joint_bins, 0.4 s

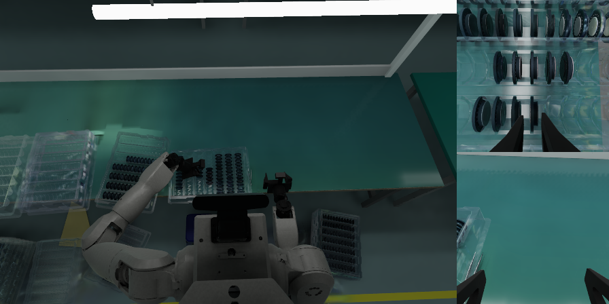R joints 30 -4 -3 125 -3 -27 1, 455 -247 129, 93 1 -37, 2 -100 3, 89. L joints 21 46 -42 -100 -3 28 65, 494 147 66, 1 -53 -85, -100 -4 1, 16. Camera -17 19 1361, 44 -2 -90, -2 -100 2

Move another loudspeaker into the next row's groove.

128 128 128 128 128 128 128 253 144 112 121 139 123 135 133 50
